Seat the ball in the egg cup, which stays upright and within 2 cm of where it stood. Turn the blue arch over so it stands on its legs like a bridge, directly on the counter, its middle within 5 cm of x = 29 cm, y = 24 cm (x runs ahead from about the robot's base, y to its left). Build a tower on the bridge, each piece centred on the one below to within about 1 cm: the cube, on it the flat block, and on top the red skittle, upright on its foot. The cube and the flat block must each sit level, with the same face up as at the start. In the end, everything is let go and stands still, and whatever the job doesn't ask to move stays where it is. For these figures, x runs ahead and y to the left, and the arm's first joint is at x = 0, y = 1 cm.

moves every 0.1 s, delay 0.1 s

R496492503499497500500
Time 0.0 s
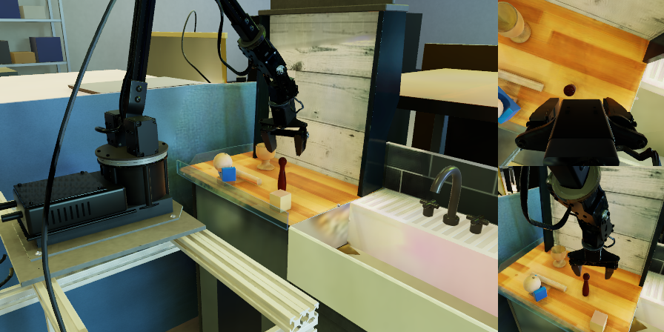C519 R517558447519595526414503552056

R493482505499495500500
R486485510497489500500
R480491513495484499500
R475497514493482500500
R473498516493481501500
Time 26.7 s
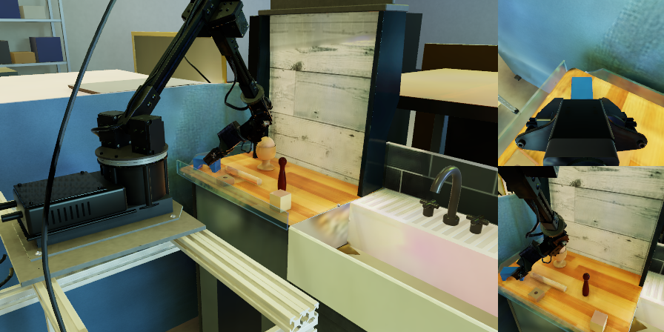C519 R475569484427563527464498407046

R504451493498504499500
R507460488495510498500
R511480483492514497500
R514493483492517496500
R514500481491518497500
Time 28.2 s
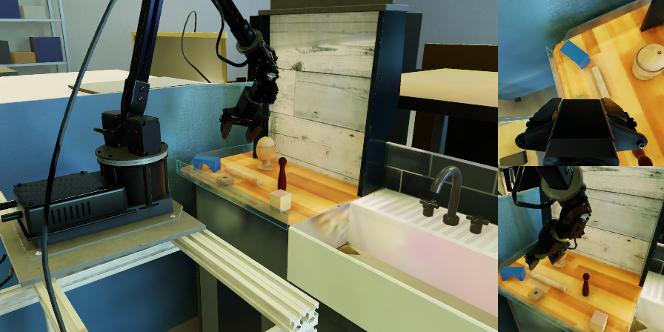C519 R493555461465585540407476471050

R511498480491517498500
R513498480491517498500
R513499480491517497500
R512499481491517497505
R511499481491517498505
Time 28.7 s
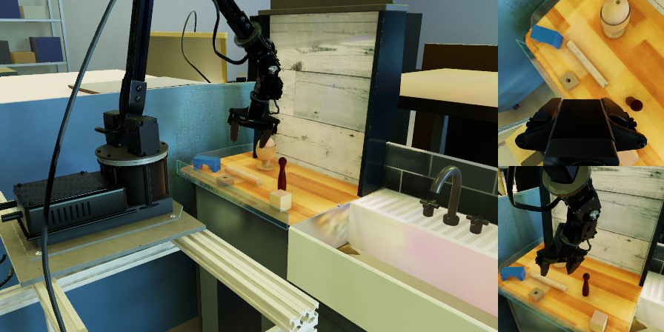C519 R499555451480592533403477506052

R512499481491517498500
R512498480491517498500
R512498480491517497500
R512499480491517497500
R510499480491516499500
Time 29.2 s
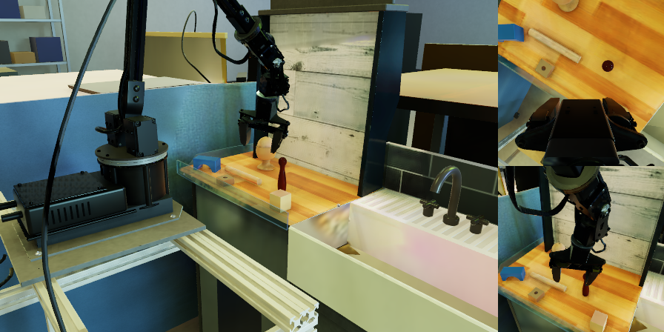C519 R505555442492597521410484540055

R508499478490516500500
R511497479490517499500
R514496482491517497500
R513503483491516498500
R511510481490516499500
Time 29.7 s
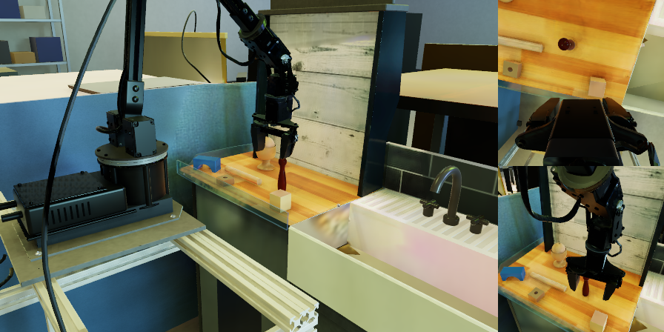C519 R511555432499600506427495568055

R506519487494510500500
R502523495498503500500
R499522497
R498519496
R498515497499501500500
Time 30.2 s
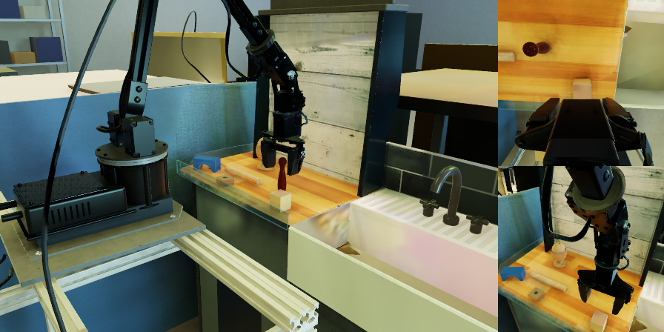C519 R514564430500600502433499574055

R498511498
R498508498
R499508498
R498509498
R498509498
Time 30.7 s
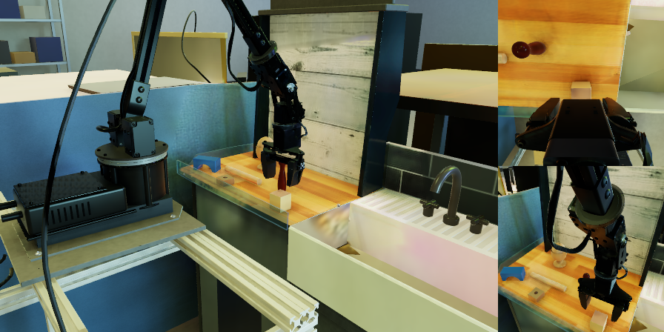C519 R514568429501600502434500575055

R498509498
R498506499
R498503498
R498502498
R498501499
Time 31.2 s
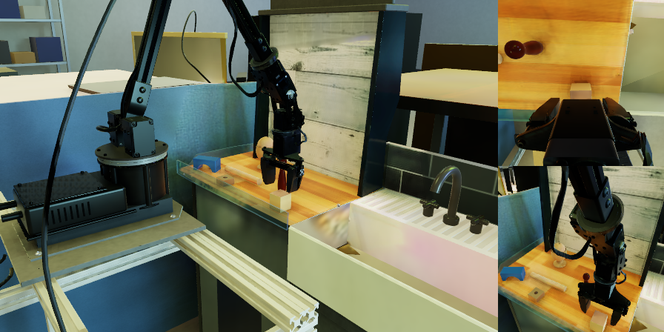C519 R514570429501600501434500575055

R498501499
R498501499
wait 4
R500506500
R500511500
R502515501
R503517502500500499500
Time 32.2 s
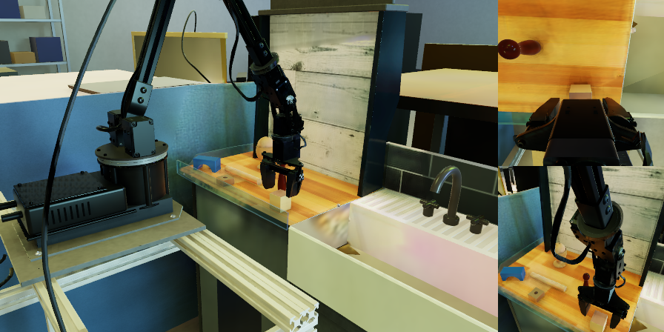C519 R513574429501600501434500575055

R502514502
R501510502501501500500
R501505502501501500460
R501501502500500500460
R502499502501500500460
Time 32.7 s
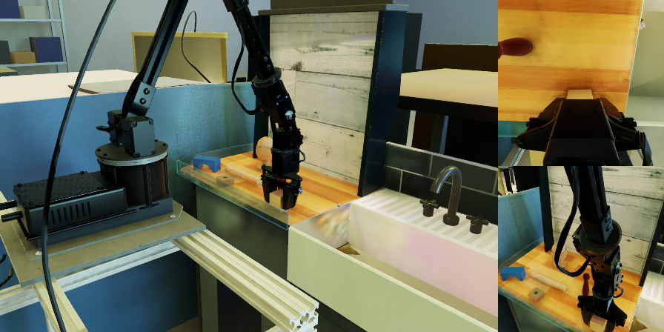C519 R513579429501600500434500575029

R501500502501500500472
R502499502501501500472
R502499502501501500472
R499489500500500501490
R496479498499500502490
